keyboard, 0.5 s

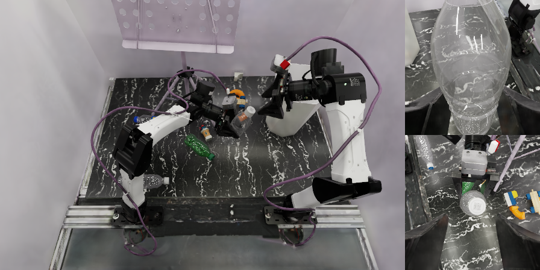R 177 550 445, -85 44 27, 30 0 95, 64. L 123 727 456, 92 21 -34, -32 -12 -94, 53. Camera 950, -2 86 51, 100 2 0

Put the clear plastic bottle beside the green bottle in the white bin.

R> d1 f1 L> d1 r1 x41
